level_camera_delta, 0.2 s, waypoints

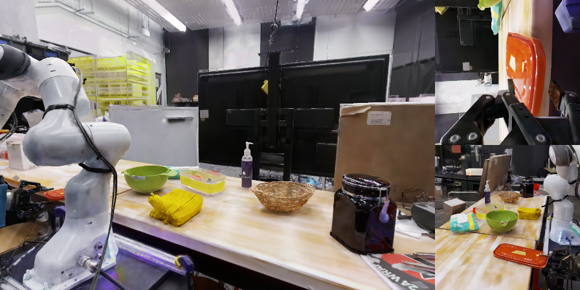R -668 328 863, 61 15 78, -9 99 -12, 49. Camera 340, 0 14 99, 100 0 0

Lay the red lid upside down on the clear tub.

R509501508498498503499
